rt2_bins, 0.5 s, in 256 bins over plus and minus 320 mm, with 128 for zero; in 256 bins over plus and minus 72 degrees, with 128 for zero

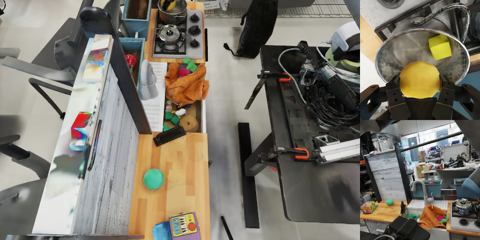R 716 -460 205, 44 -18 -88, 38 93 0, 54. Camera 600 450 886, 3 -44 -90, -100 -7 0

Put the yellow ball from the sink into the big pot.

0 128 128 128 128 128 128 46
